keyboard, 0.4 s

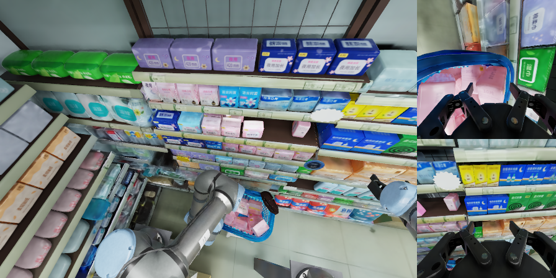R 568 617 199, 26 42 87, 96 0 -29, 87. L 1 1268 289, 20 78 60, 24 -63 74, 88. Camera 764, -8 83 55, 100 10 0

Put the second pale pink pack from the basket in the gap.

L> d1 f4 w2
